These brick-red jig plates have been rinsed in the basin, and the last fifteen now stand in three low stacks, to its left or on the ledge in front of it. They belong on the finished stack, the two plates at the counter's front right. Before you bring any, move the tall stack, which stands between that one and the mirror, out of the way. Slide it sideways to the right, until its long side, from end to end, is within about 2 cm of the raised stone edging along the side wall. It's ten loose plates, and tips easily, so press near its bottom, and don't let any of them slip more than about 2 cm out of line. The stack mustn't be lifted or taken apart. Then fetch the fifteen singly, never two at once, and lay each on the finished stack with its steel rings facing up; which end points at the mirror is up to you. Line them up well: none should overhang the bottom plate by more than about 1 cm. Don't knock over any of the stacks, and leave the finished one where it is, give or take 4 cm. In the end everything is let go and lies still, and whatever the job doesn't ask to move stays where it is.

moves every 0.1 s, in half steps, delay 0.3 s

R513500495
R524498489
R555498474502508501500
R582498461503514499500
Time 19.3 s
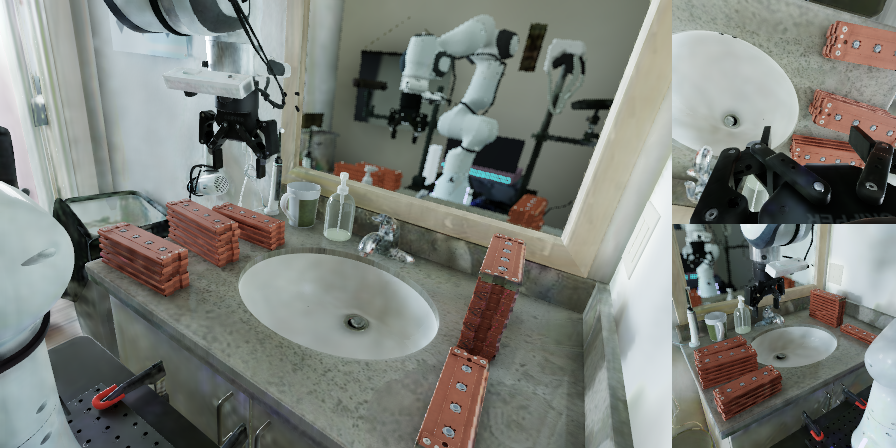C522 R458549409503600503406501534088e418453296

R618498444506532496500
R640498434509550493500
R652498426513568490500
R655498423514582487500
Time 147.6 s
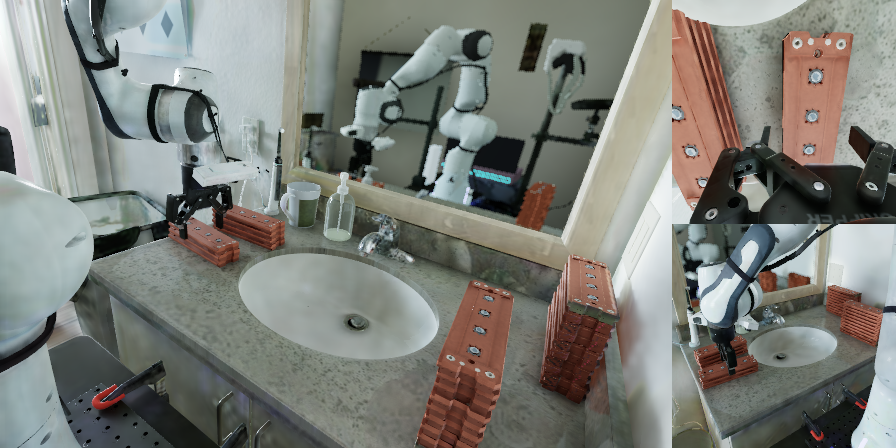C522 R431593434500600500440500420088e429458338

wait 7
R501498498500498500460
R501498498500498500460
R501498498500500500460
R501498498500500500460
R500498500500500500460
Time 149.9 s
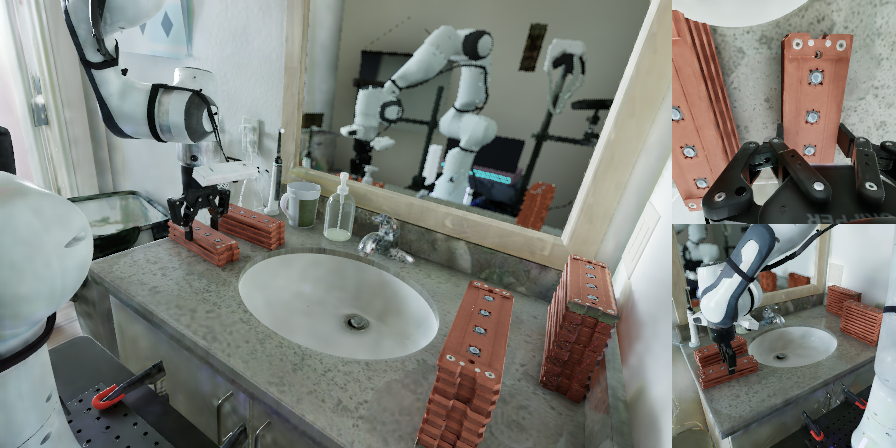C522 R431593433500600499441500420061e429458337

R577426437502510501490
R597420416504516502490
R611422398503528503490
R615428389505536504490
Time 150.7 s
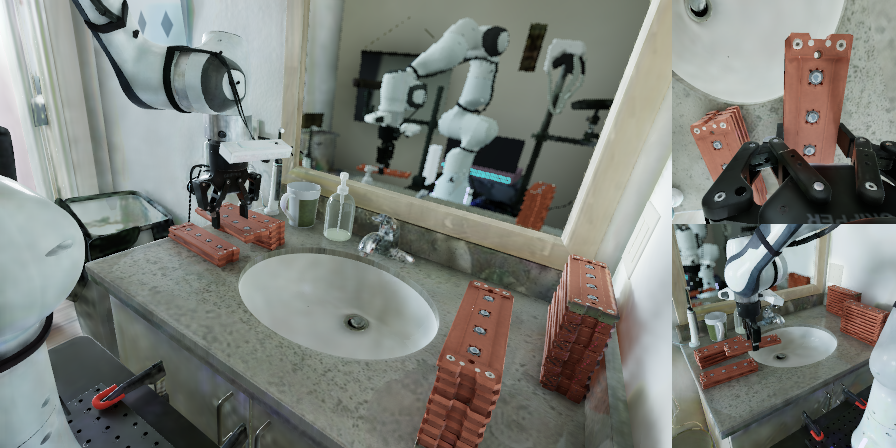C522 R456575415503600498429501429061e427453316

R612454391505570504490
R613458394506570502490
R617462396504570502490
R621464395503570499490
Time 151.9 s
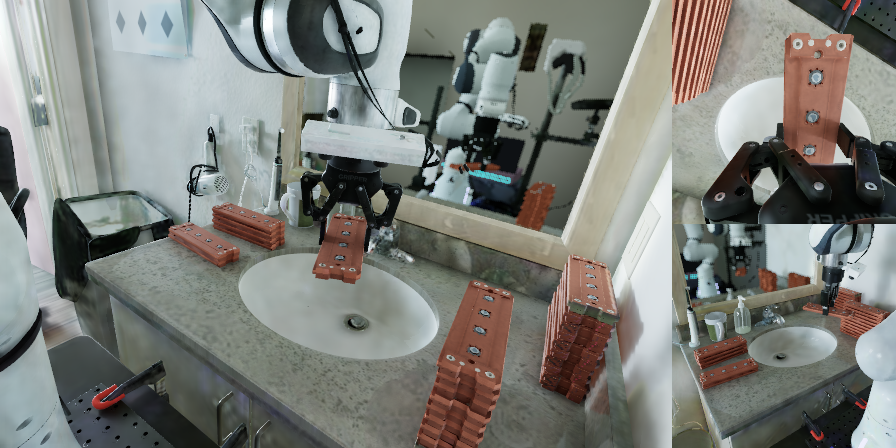C522 R512557363500600501402500518061e421453296

R646506408495534502490
R641514415495526502490
R622526433495514502490
R608534446497508503490
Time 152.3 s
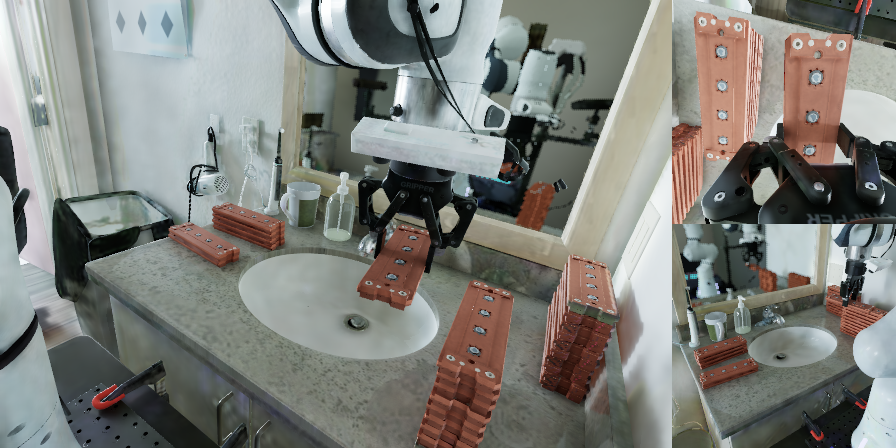C522 R531555347501600502409500541061e426452299

R583540468
R565544486
R548532501
R538522508
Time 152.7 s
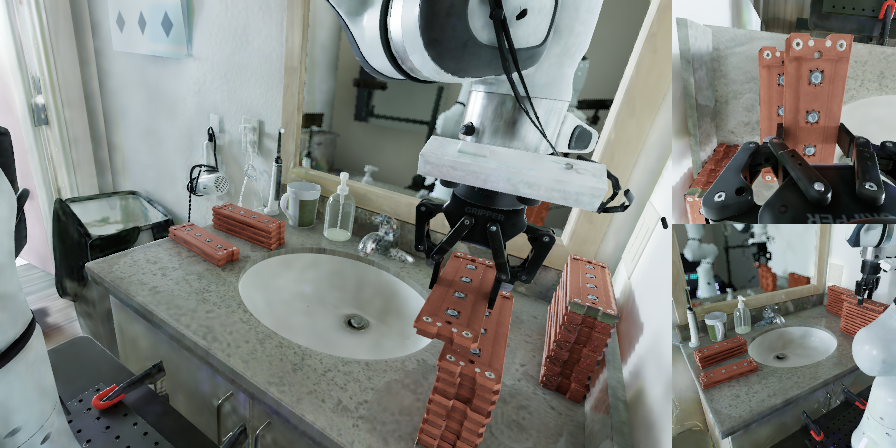C522 R544558336500600499411500546061e435453304

R533510510
R531504509506502496490
R528502510506502496490
R527504509506502496490
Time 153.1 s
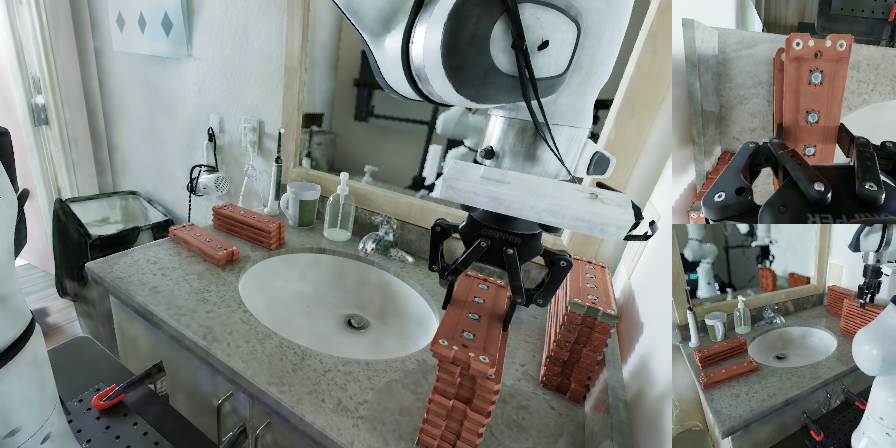C522 R546562335498600497411500546061e439453306

R524506506
R518506503
R510504502
R503502503
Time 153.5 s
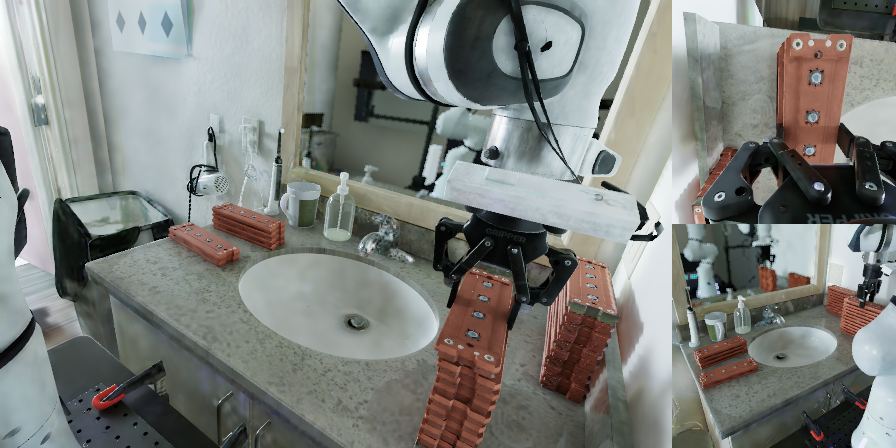C522 R549561335500600500411500546061e440453307

hold
R497498503
R497498503
R497498501
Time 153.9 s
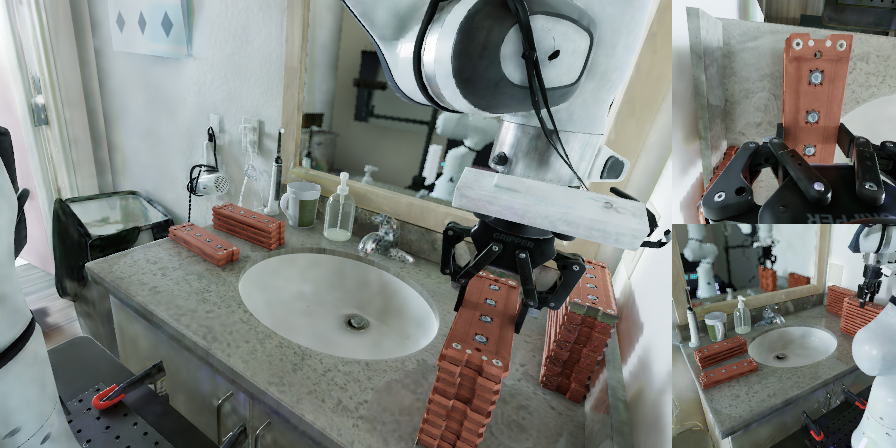C522 R550562335500600500412500547061e441454308

hold
hold
hold
hold
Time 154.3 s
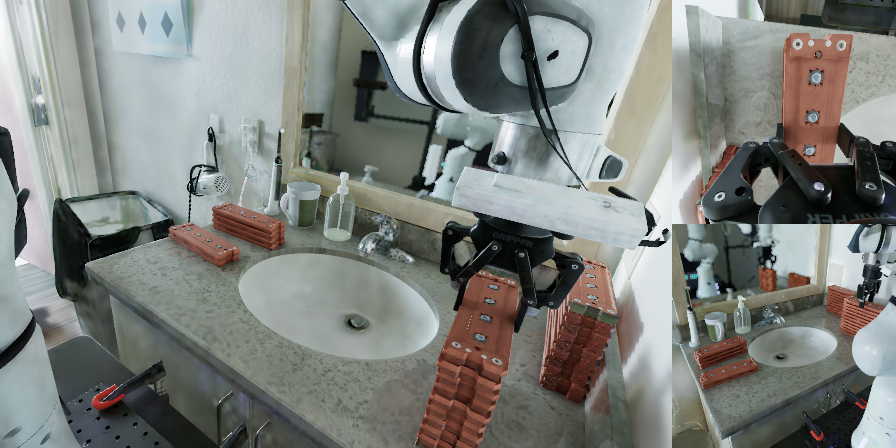C522 R550562336500600500411500546061e441454308

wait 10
R496502498500500500514
R496502498500500500513
R496502498500500500513
R496502498500500500506
R496504498
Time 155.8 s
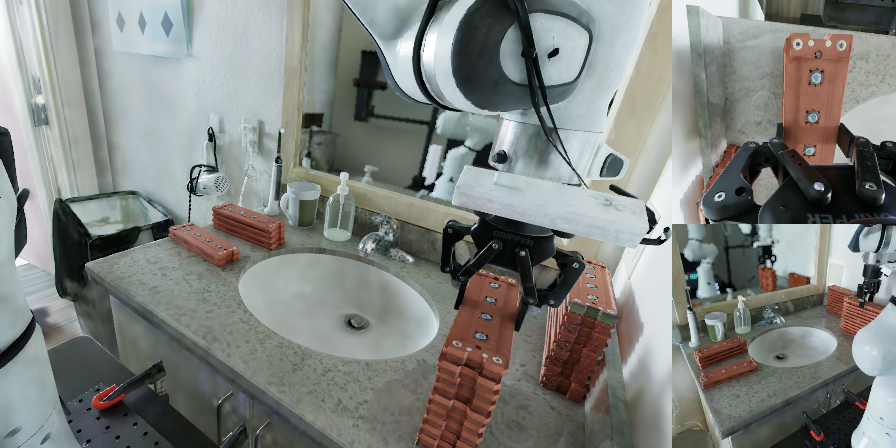C522 R550562336501600500411500546067e441453308

R496506498
R496506498
hold
hold
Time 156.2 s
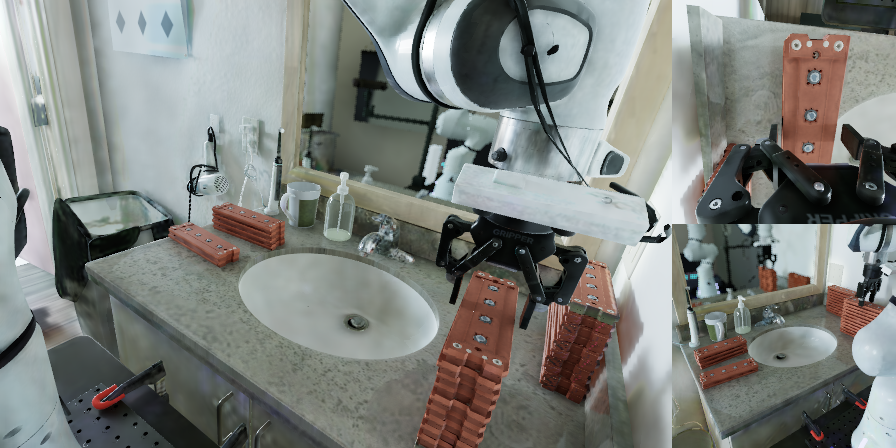C522 R550562336501600501411500546074e441453307

hold
hold
R501486503498500499514
R498472504498500499514
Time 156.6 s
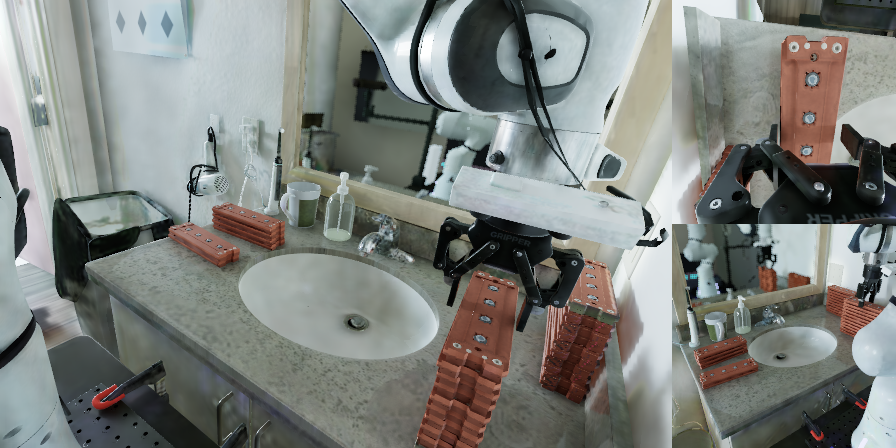C522 R549562336500600500411500546074e441453307

R477452523498500499511
R455438539
R420442570497494503500
R393452591495488502500
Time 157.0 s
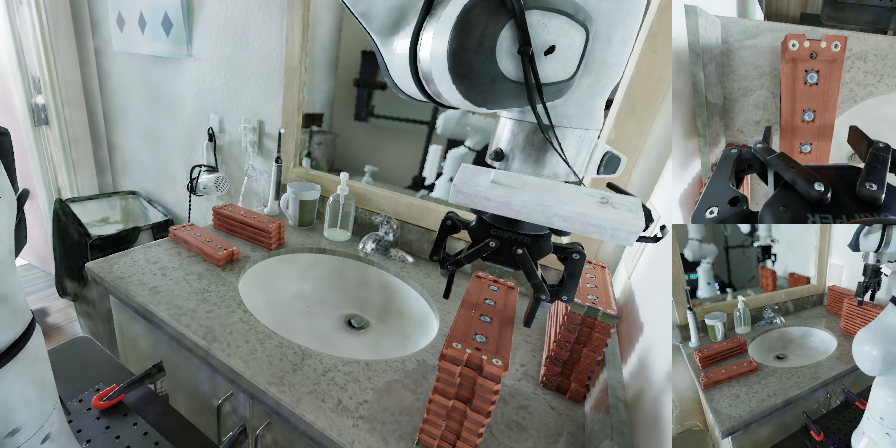C522 R549560337501600501411500546088e439453306

R377474608493478501500
R370490614494470499500
R372506615494460499500
R377514613492452499500
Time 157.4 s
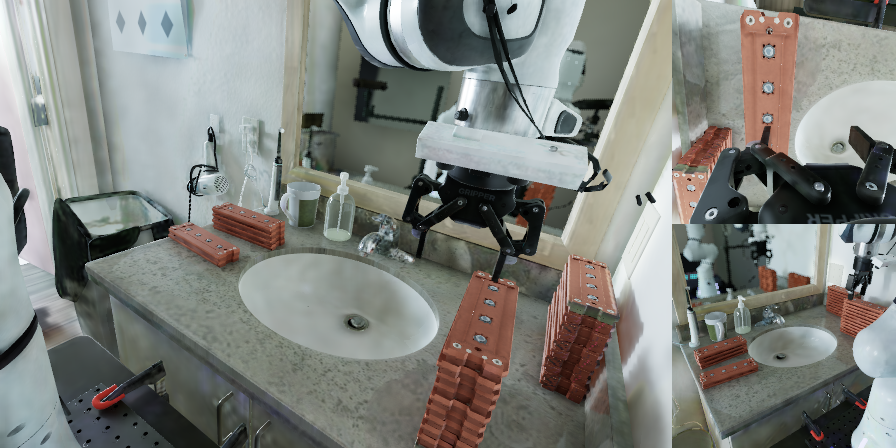C522 R538553352500600503408499540088e432452303

R382522613492446499500
R387526615494440498500
R388532613497436497500
R389536611499436497500
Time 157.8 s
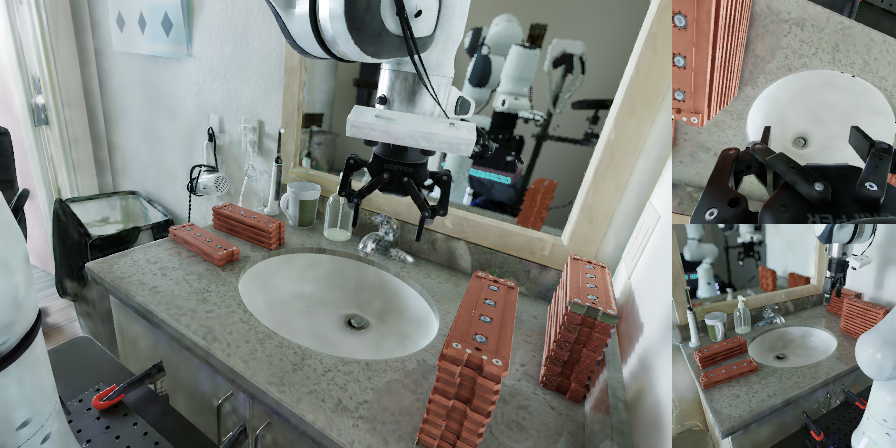C522 R517554372499600502402499518088e427452301

R382542608498436499500
R376546606500436500500
R371552601499436502500
R369558598499436502500
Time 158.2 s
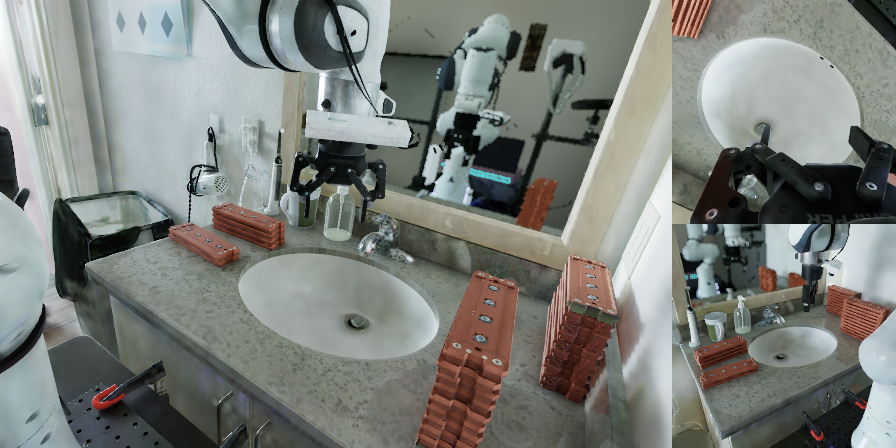C522 R499559390501600500401501486088e426452303

R365562592497436501500
R364566589497436501500
R361570586499438502500
R362572584499442502500
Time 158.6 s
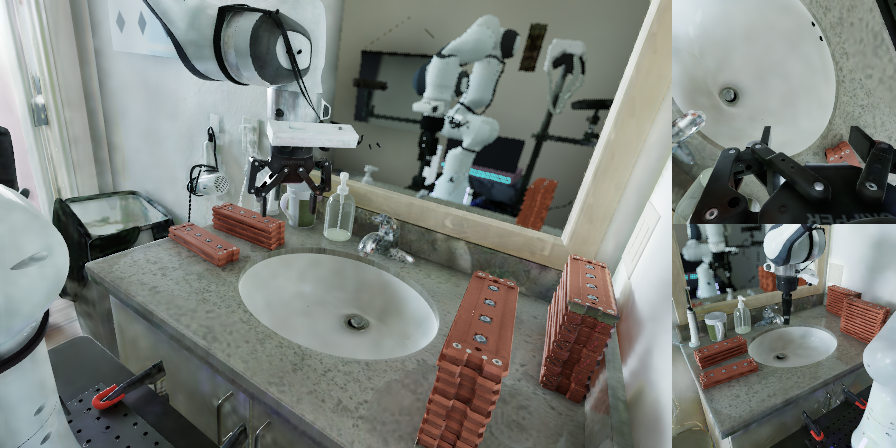C522 R477565404501600500411501454088e426452307

R363578585498450504500
R365582586498458504500
R378586587497468503500
R390588590497478503500
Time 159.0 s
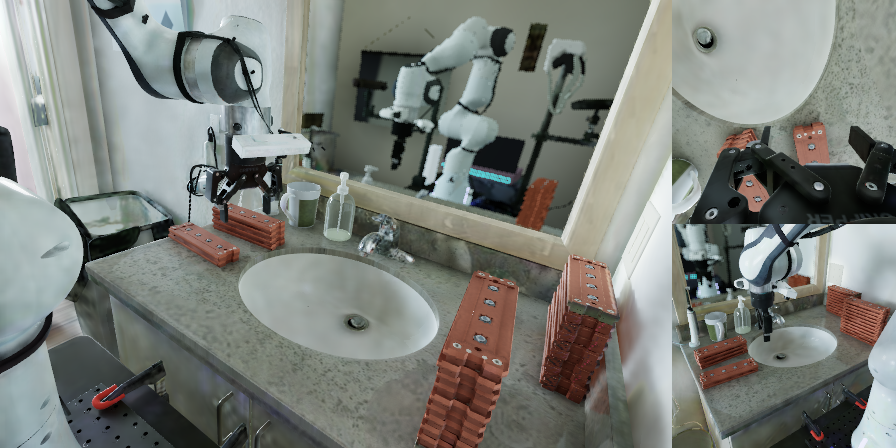C522 R455575416502600501429502430088e427452315

R414584585497488503500
R432584577
R459574561
R478564545
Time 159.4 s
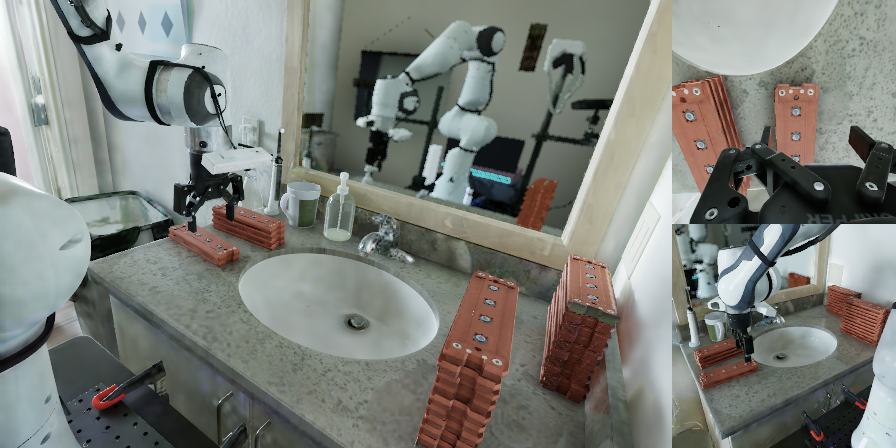C522 R436586426501600501440501420088e427455326

R492542534
R498524525
R498510521
R498506519
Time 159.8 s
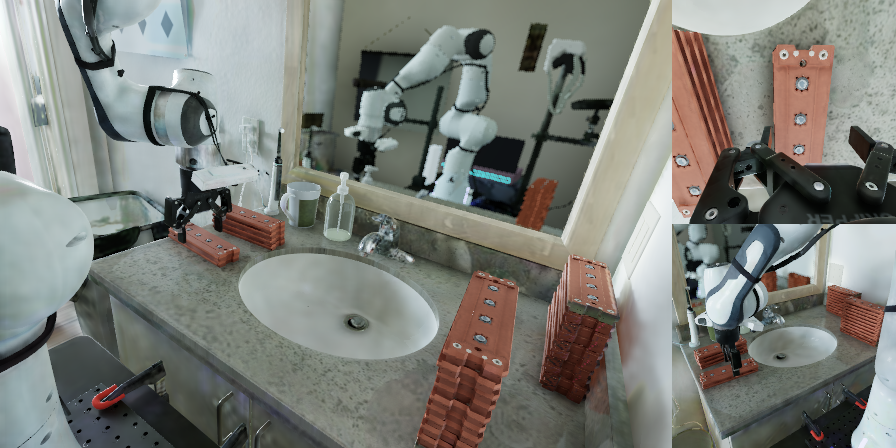C522 R431595431500600500440500420088e429457336

R499504517
R497506516
R498506514
R499508508
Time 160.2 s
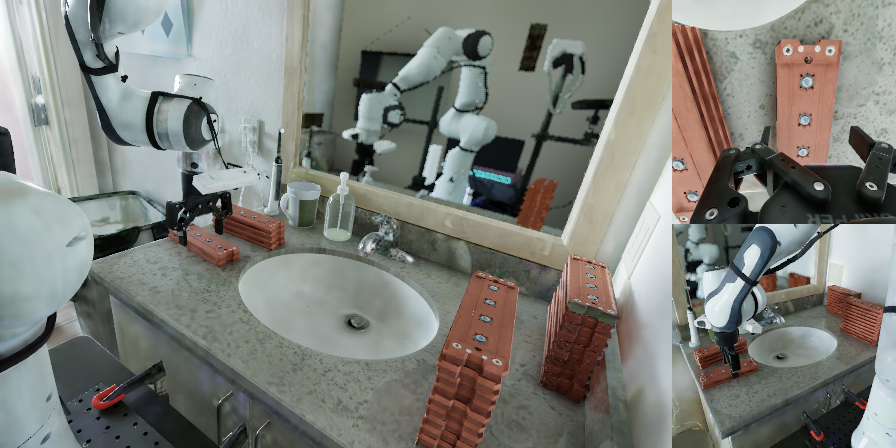C522 R431596432500600501440500420088e429458339

R501506503
R504502500
R503498497
R502496496
